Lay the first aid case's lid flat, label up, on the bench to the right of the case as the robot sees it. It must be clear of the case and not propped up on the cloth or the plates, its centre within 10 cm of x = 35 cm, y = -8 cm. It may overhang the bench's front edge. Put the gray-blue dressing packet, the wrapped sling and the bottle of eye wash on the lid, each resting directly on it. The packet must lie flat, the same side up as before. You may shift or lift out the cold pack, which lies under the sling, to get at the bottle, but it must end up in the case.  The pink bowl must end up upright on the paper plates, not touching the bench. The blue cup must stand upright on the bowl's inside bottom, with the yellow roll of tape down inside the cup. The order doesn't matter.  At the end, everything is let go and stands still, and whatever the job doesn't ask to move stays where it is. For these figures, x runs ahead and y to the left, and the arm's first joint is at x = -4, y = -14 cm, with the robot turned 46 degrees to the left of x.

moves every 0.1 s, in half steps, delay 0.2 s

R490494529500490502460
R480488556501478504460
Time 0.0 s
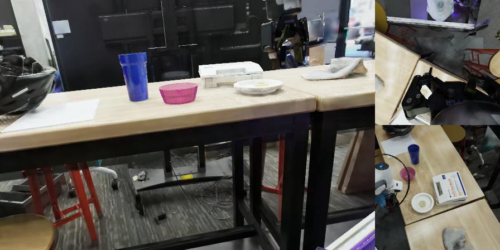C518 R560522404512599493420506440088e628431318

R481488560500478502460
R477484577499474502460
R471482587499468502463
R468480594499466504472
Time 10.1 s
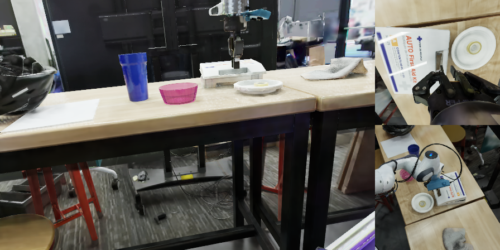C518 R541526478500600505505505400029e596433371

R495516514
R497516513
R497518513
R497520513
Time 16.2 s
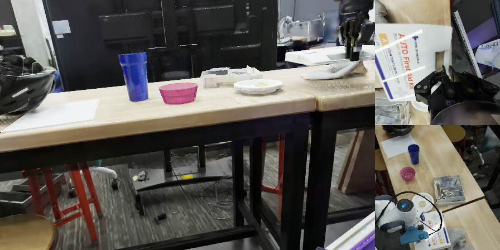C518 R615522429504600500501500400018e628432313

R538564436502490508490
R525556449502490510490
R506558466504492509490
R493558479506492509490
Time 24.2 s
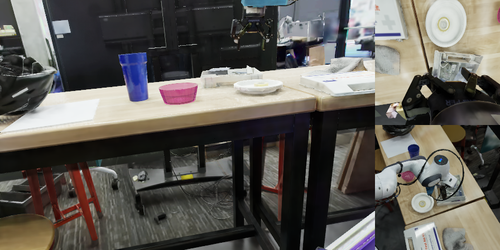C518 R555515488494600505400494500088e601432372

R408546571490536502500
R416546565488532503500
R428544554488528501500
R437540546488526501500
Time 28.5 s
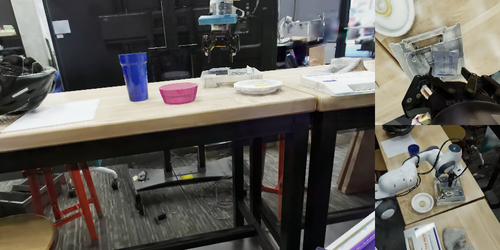C518 R531526510494600502407494536088e585455398

R501536512502494501500
R501530512502494501500
R497524513502494501500
R495518515
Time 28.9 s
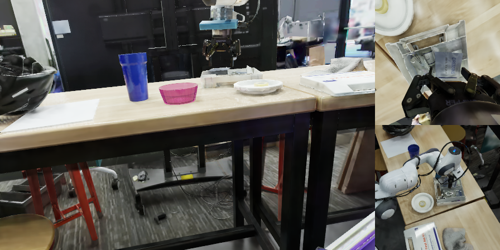C518 R532530509494600501407494536088e585455398

R491512516
R490510519
R486510520
R484510520
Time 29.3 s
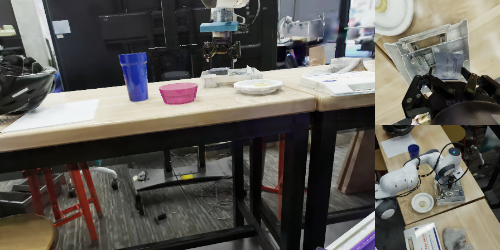C518 R532532509495600501407495536088e585455398

R484514520
R484516520
R484518520
R486520520
R486518520
R488516519
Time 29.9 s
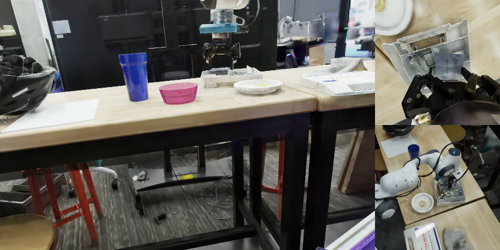C518 R531533509495600501407495536088e585455399

R488514517
R488512517
R490512517502496501460
R490510517502496501460
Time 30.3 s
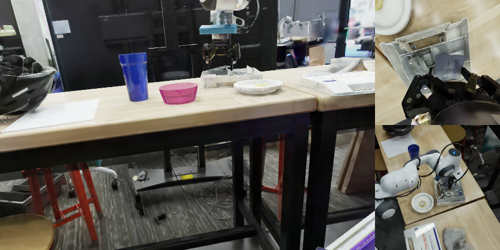C518 R531534509494600501407494536088e584456399

R493506512502498501460
R499508506500498500460
R500514502498498499460
R497520497498498499460
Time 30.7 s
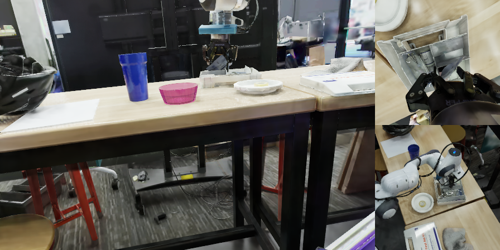C518 R530533512493600503407492535062e584456400

R496526493495500497460
R496528491495500497460
R496530491495500497460
R496530491495500497460
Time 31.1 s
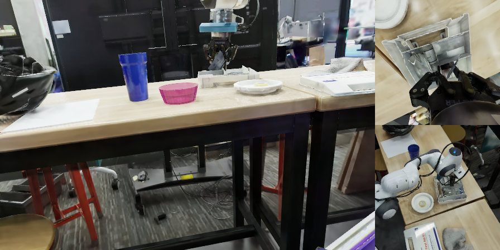C518 R530531513493600504406492534045e584456400

R496530491495500497460
R495532489495500497460
R497532486495500497460
R497534486493500497462
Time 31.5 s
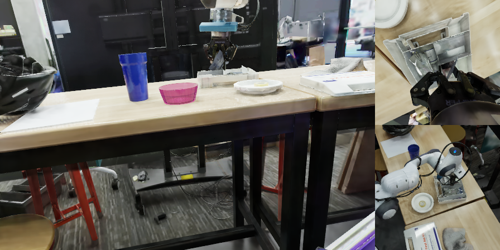C518 R530531513492600505406491534039e585456400

R497534486493500497463
R497534486493500497464
R497534486493500497490
R497534486495500497490
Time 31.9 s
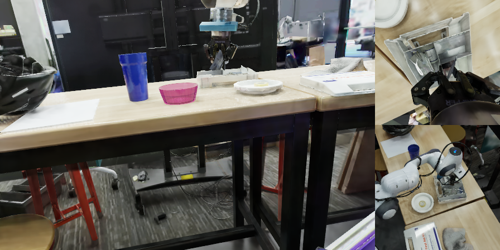C518 R530531513492600505406491534035e585456400

R497534486495500497490
R497534486495500497490
R497534486495500497490
R497534486495500497490
R497534486495500497490
R497534486495500497490
R497534486495500497490
R497534486495500497490
R497534486495500497490
R497534486495500497490
R503530485495502497490
R509528484495502497490
R515524484495504497490
R521520483493504497490
R527516482493506497490
R533512482495508497490
R539508481495508495490
R542506478495508495468
R540510476495508495471
R535516473492506494477
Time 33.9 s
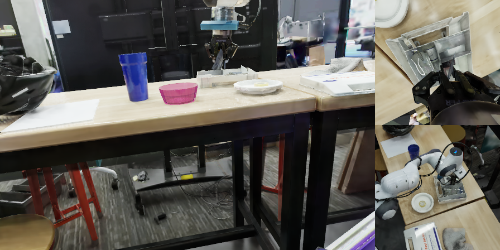C518 R531529514491599505407490535026e585456400

R537520473492506494485
R537522473492506494492
R538524471492506492500
R536524471492506492500
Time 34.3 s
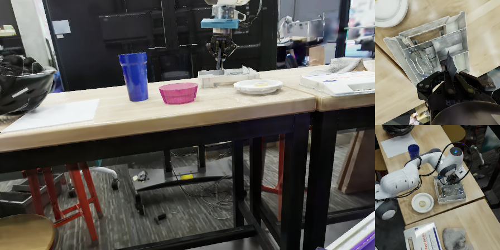C518 R531528514490599506407489536003e585456399

R536524471492506492500
R536524471492506492498
R534496471492506492498
R534468471492506492498
R532440472492506492498
R531412474492506494498
R548406466500504498498
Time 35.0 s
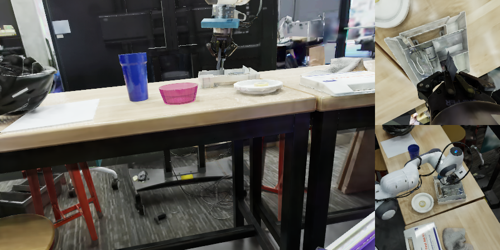C518 R532528514491599505407490536002e586455399

R568412456504502501498
R574432448503500503498
R587456433505496505498
R591476425506494507498
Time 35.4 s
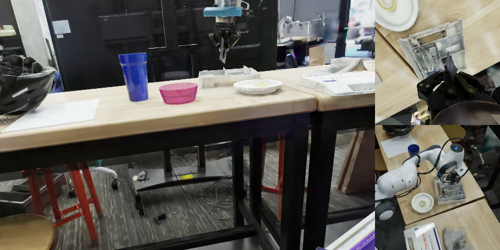C518 R536518512491599505407490536002e588452397

R598488418509494510498
R579492424506496509498
R582490419506496509498
R583490415509494510498
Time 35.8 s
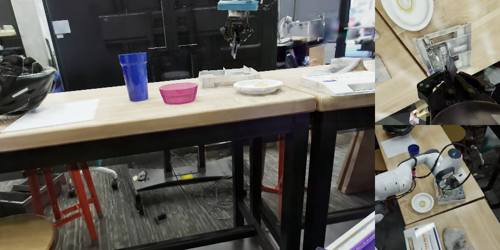C518 R547515508488599508406486532002e594442388

R589490414509494512498
R575490423508496508498
R578490420508496508498
R578490418511494510498
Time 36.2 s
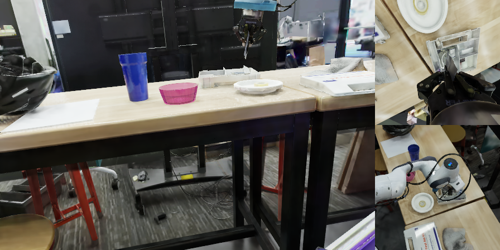C518 R557515501484598511406481529002e600435379

R585492417511492512498
R571492426509494510498
R573490426509496510498
R575490423511494510498
